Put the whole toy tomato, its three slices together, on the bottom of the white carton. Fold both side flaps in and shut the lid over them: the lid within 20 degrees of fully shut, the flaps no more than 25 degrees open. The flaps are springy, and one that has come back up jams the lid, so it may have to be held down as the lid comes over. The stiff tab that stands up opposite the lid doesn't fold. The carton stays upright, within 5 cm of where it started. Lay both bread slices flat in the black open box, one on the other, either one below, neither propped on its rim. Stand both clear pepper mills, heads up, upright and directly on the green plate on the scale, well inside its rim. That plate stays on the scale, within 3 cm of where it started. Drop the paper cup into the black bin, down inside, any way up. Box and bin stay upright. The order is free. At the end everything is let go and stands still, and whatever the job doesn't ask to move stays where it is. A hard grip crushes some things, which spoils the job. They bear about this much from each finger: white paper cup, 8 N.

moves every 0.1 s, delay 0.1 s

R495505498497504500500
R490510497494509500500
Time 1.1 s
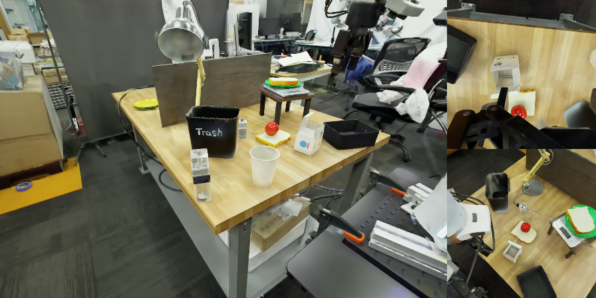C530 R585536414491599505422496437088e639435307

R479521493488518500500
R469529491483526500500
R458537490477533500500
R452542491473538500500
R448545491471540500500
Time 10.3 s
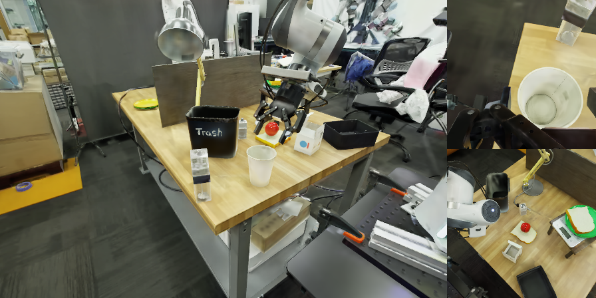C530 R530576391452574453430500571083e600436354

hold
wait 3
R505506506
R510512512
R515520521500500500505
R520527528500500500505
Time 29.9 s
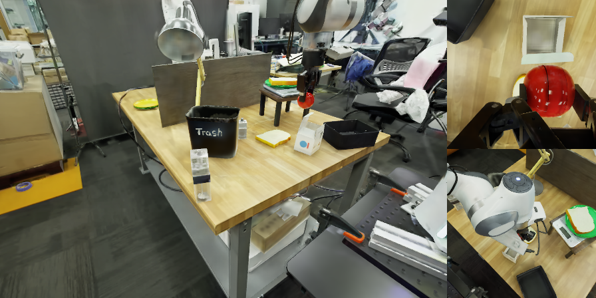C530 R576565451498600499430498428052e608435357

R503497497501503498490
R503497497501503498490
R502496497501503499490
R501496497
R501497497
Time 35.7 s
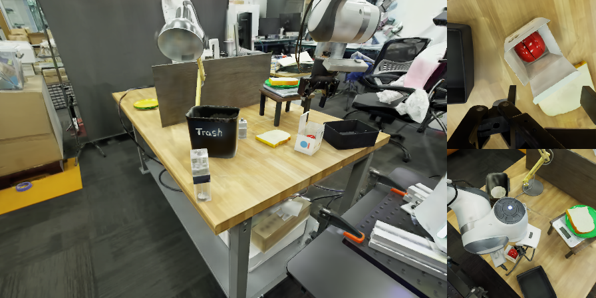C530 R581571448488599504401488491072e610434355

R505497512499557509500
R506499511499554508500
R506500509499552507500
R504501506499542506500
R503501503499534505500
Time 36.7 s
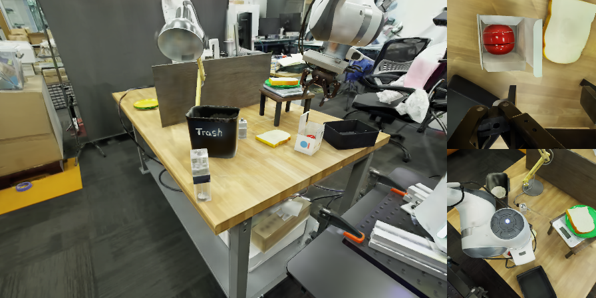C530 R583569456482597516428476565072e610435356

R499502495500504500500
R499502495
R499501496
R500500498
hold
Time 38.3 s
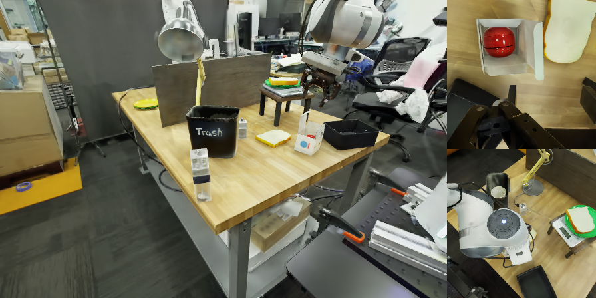C530 R583570455483597517431476568072e610434355

hold
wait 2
R505509503
R509517507499498500500
R514531511
R518544516500497499500
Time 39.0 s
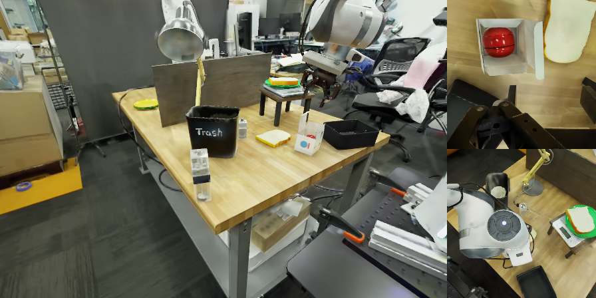C530 R584571455481597517431475568072e609435357

R514551517500497498500
R508554517500497498500
R496543510
R487530503
R481517495
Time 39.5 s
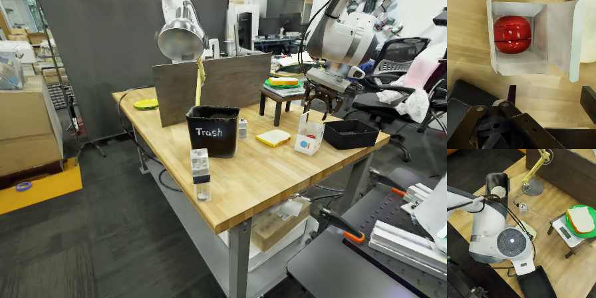C530 R587585455482597515430476567072e606439366

R478509490
R479509487
R480514481
R484516477
R489518475
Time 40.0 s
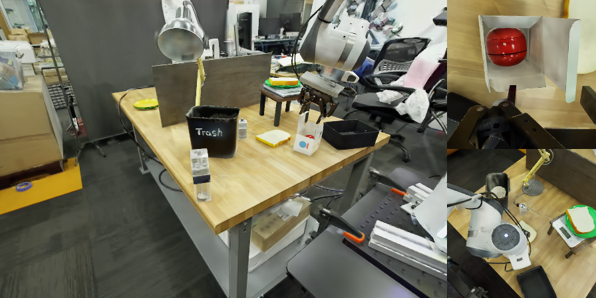C530 R582586453481597518430474567072e604440366

R498517476498499498486
R508512481500499498486
R512508486501499498473
R512504487501499499486
R507502491501498499478
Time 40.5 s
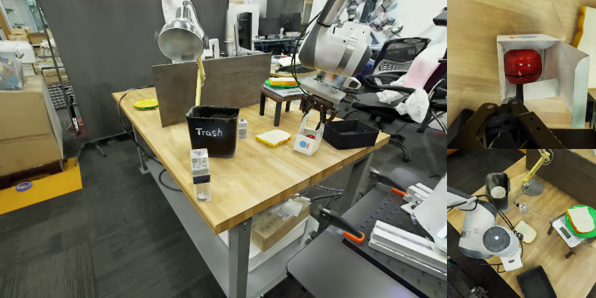C530 R583590446483597516430476568045e604440366

R504500494501498500490
R502499497501498500491
R501499498
R501500498
R500500498
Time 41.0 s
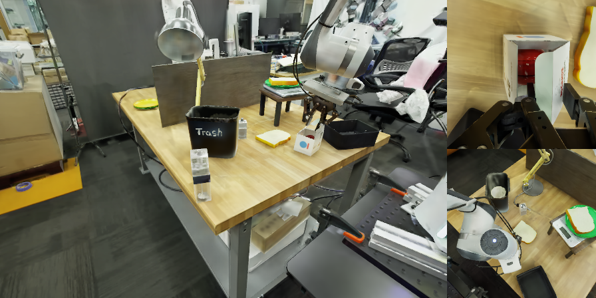C530 R584590445483597516430476567036e604440365

hold
hold
hold
hold
hold
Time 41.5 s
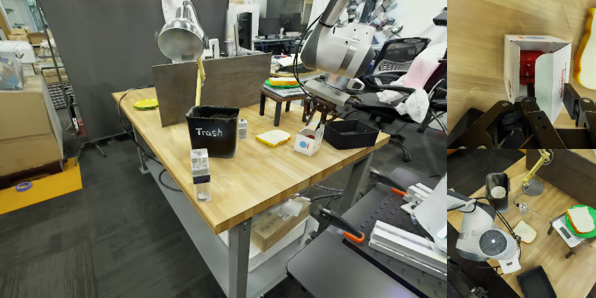C530 R584590444482597516429476566036e605439364

hold
R502491499
R503481497
R506467495500501500505
R507455491499501500505
R504454488498502501505
R502456485497502501500
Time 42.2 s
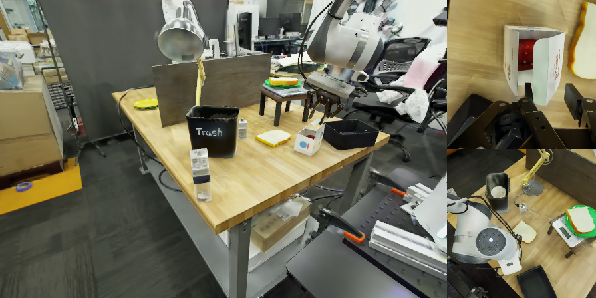C530 R587580445483597518428475565041e608436358

R492472492495502499500
R482487501493502496500
R472501513491502493500
R465509523489502490500
R472522524491502491500
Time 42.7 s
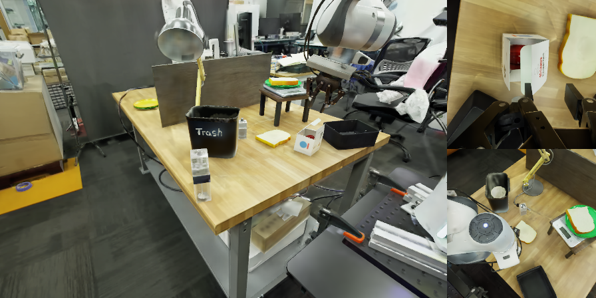C530 R580571444485598513427481566041e612433351

R483534522493502492500
R498545513495502493500
R507549505496502494500
R508543503498502496500
R508537502499502497500
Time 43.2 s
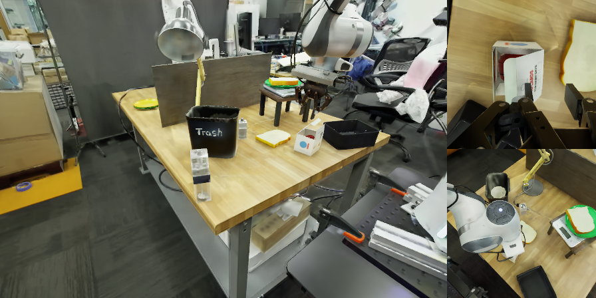C530 R578582446491599507427488567041e606437360

R506532502
R505530502
R504523502
R503517503
R502511504
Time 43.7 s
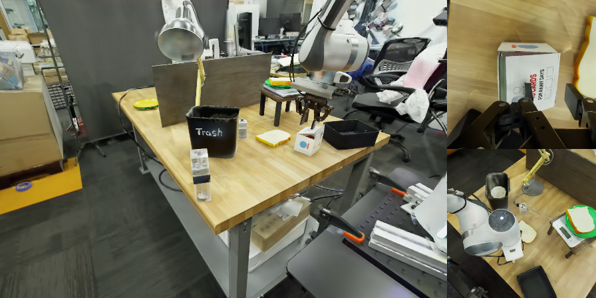C530 R579590445492599507427489568041e603440365

R502508504
R501507504
R501507504
R501507504
R501506504
R500505504
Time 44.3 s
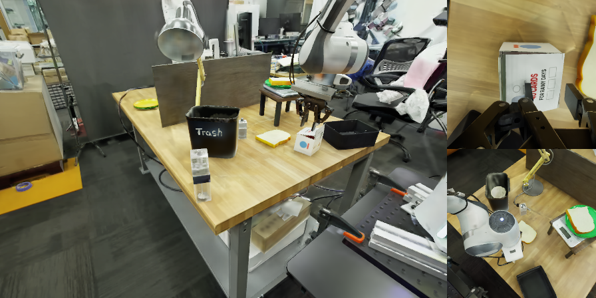C530 R580591445493599507427490568041e602441366

R499502504
R499500504
R499499502
hold
hold
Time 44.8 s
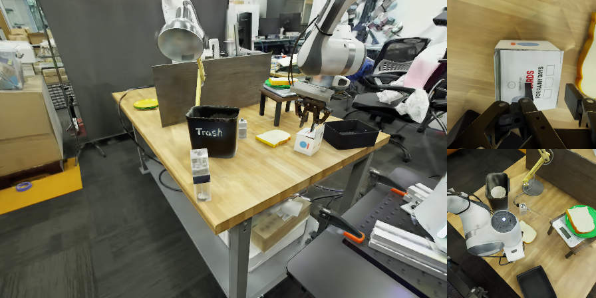C530 R579592446493599507427490568041e602441367

R501499498
R501499498
R501499498
R501499498
R501499498
R501499498
R501499498
R501499498
R501499498
R501499498
R500499498
R499488500
R497476501
R493464505500497500500
R489456509501494500500
R481469514501481498509
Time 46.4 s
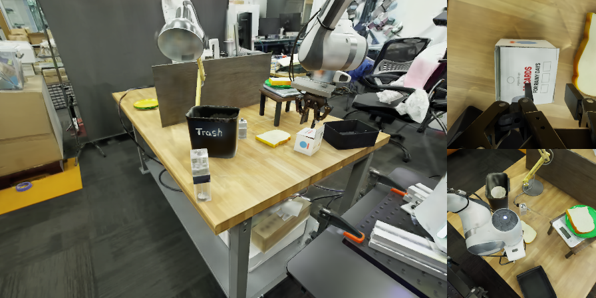C530 R579585447492599506426490567041e603440365

R476485518501469497509
R472502523500459495509
R469514527500454494500
R467521531500451493500
R467525535501450493500
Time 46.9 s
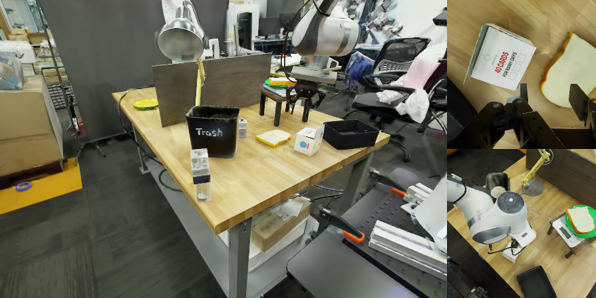C530 R569581452492600503403491524050e602440365

R468525536500450493500
R468524536500450494500
R469526535500452494500
R470528534500454495500
R476528529500463495500
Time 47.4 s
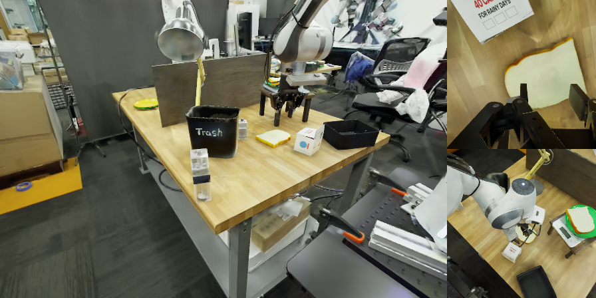C530 R558587461497600500408497460050e597448376

R481528524500471496500
R488521518501483497500
R493514512501491498500
R496508509501496498500
R497505507501497498500
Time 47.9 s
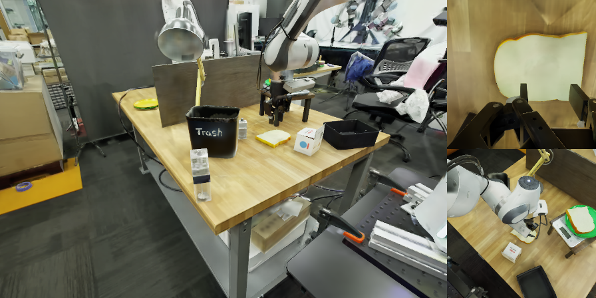C530 R554593466499600499420499440050e594455382

R497504506
R497504506
R498505505
R498505504
R499504502
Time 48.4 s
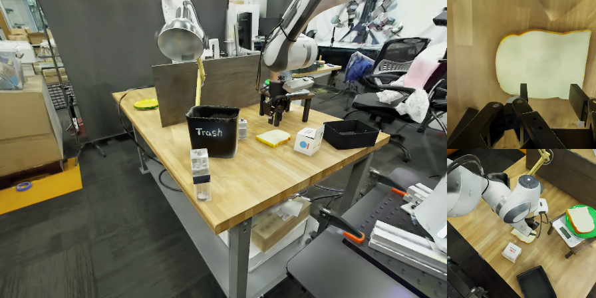C530 R553594467500600500422500438050e594456383

R499502501
hold
hold
R500498499
R501498499
